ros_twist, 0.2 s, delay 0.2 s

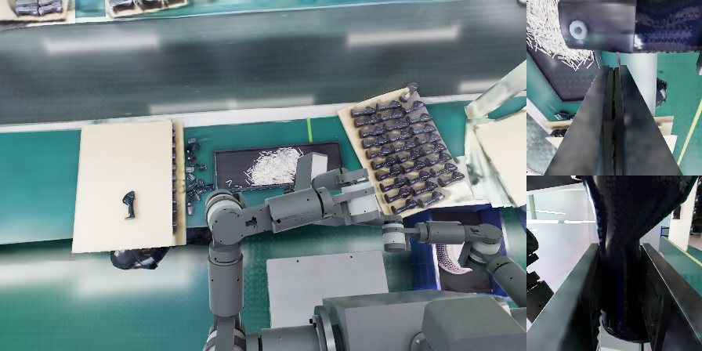R 323 186 191, 14 97 19, 2 19 -98, 17. L 374 199 214, 13 34 -93, -98 18 -7, 0. Camera 168 293 1139, 27 -2 -96, -8 -100 0

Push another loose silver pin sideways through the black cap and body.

right_twist: {linear: {x: 0.000, y: 0.000, z: 0.000}, angular: {x: 0.00, y: 0.00, z: 0.00}}
right_gripper: {position: 0.000}
left_twist: {linear: {x: 0.003, y: -0.008, z: 0.000}, angular: {x: 0.00, y: 0.00, z: 0.00}}
left_gripper: {position: 0.000}
